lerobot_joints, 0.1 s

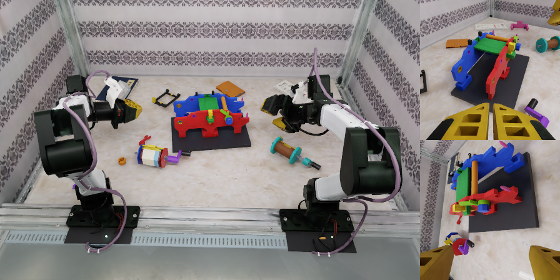R joints 3 57 36 -20 -41 34, 273 -183 168, 54 67 -51, 6 -63 -77, 64. L joints 17 64 38 -27 70 52, 267 225 188, 49 -82 -30, -86 -51 0, 0. Camera -534 -14 820, 73 2 -69, 2 -100 0
{"right_j1.pos": 2.8, "right_j2.pos": 57.1, "right_j3.pos": 35.5, "right_j4.pos": -19.6, "right_j5.pos": -40.7, "right_j6.pos": 34.2, "right_grip.pos": 69, "left_j1.pos": 17.3, "left_j2.pos": 64.0, "left_j3.pos": 38.0, "left_j4.pos": -27.2, "left_j5.pos": 69.6, "left_j6.pos": 51.9, "left_grip.pos": 0}

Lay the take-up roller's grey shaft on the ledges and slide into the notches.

{"right_j1.pos": -1.4, "right_j2.pos": 64.6, "right_j3.pos": 45.9, "right_j4.pos": -39.1, "right_j5.pos": -45.1, "right_j6.pos": 8.5, "right_grip.pos": 68, "left_j1.pos": 17.3, "left_j2.pos": 64.0, "left_j3.pos": 38.0, "left_j4.pos": -27.2, "left_j5.pos": 69.6, "left_j6.pos": 51.9, "left_grip.pos": 0}
